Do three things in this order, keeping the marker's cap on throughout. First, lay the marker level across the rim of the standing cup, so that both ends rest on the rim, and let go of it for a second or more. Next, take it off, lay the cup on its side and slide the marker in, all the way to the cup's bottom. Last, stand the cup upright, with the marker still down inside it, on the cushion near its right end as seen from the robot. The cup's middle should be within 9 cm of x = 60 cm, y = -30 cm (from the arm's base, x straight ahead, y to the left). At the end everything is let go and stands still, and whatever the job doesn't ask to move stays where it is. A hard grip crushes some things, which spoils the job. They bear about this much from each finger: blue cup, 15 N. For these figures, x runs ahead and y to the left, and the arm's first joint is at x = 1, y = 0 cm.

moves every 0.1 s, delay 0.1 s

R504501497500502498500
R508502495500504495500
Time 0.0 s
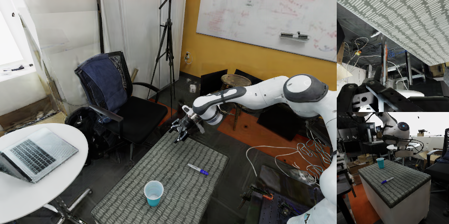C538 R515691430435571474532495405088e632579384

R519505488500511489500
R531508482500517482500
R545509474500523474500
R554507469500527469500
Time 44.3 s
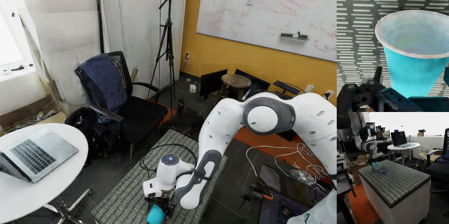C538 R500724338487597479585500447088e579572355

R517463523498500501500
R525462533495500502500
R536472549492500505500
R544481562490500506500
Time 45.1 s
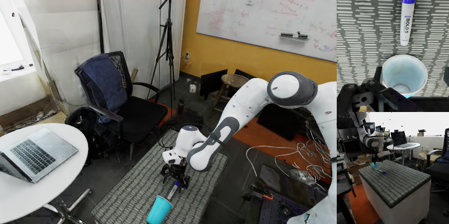C538 R519713365481592467585498448088e607568375

R525531554488501509500
R517535549489501508500
R505536532492501507500
R496537518494501505500
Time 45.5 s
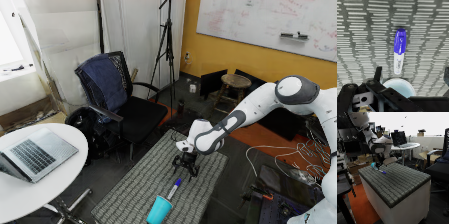C538 R532719382475587457585498448088e624579383

R488535503496501503500
R484532494
R485527493
R487523495
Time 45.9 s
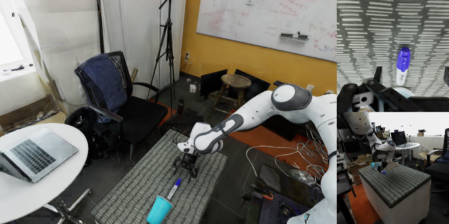C538 R531727383471583453585499447088e627589385

R491519499
R494517502
R497514505
R498513506
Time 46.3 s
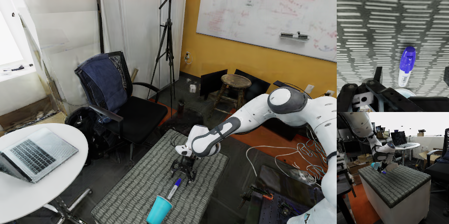C538 R529730381471583452585499447088e625592385

R499512506
R499512505
R499512504
R499511504
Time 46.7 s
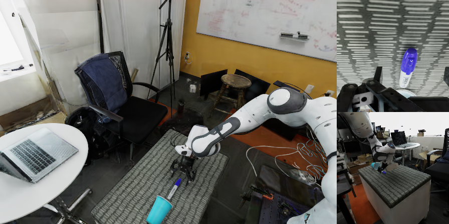C538 R529730381471583452585499447088e625593385

R499509503
R499505503
R499502502
hold
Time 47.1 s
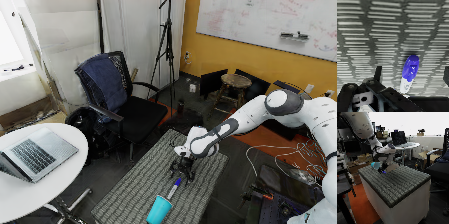C538 R529733382472584453585499448088e623594385

hold
hold
hold
R501499499
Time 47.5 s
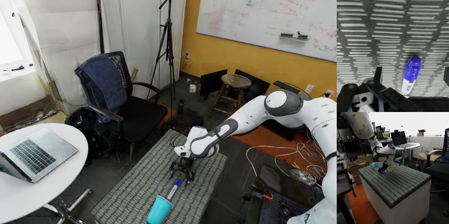C538 R528733382472584453585499447088e623594385

R502499499
R502499499
R502499499
R501499499
R501499499
R501499499
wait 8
R500498500500499500460
R500498500500499500460
R500498500500500500460
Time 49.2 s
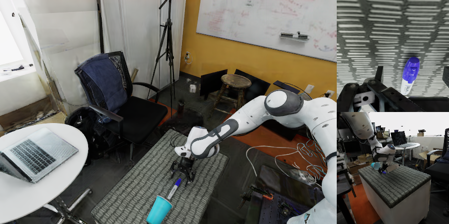C538 R529733382472584453585499447075e623594385

R500498500500500500460
R500498500500500500460
R500498500500500500460
R500498500500500500460
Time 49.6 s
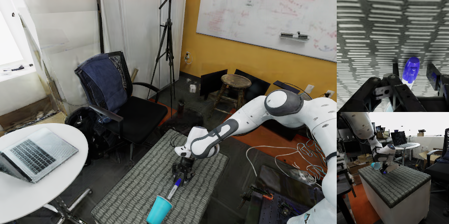C538 R529733382472584453585499447041e623594385

R500499500500500500464
R500499499500500500474
R500500499500500500480
R499500500500500500480
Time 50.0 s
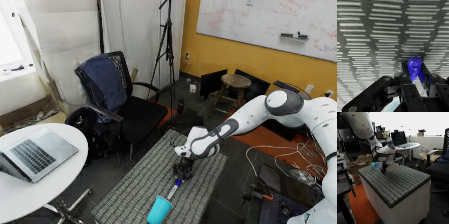C538 R529733382472584453585499447021e623594385

R499500500500500500480
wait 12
R500499501
R500497501
R499492500
R499487499
R496484494
R494483490500498500490
